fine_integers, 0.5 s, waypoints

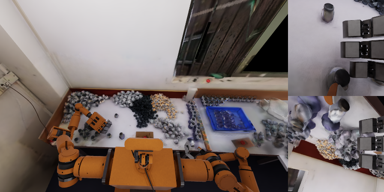R 223 -449 58, 96 -11 -26, -22 -87 -44, 63, tips -134 -47 136, -166 -120 132, -142 -148 130, -118 -174 116. L 387 411 43, 42 8 -90, 20 -98 1, 21, tips -132 65 124, -129 100 117, -92 115 119, -69 139 108. Camera -122 -3 1133, 65 1 -76, 3 -100 1
22312,-44868,5784,-22344,6800,-17643,6348,-13430,-4715,13557,-16575,-12025,13152,-14166,-14847,12956,-11766,-17389,11635,38741,41065,4263,-30116,-3133,-6792,2084,-13221,6530,12399,-12913,10018,11688,-9239,11454,11909,-6904,13854,10799

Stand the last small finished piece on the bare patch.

21901,-44951,4085,-22303,6701,-17706,6257,-13439,-4754,13524,-16575,-12025,13152,-14166,-14847,12956,-11705,-17336,11642,38902,41109,6461,-30120,-3231,-6909,1859,-13221,6530,12399,-12913,10018,11688,-9105,11295,11768,-6778,13695,10669
